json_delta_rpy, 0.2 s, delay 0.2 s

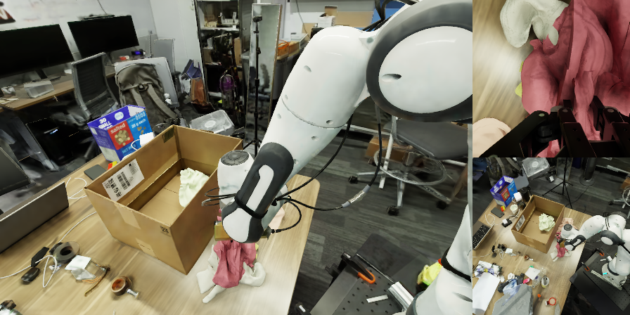R 482 130 94, 5 2 -100, 60 80 4, 23. Camera 116 389 760, 64 -49 -60, -64 -77 -5

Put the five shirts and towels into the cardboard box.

{"arm": {"position": {"x": -0.4, "y": -1.1, "z": 49.3}, "rotation": {"roll": 0.1, "pitch": 0.0, "yaw": -0.3}, "grip": 0.00}}
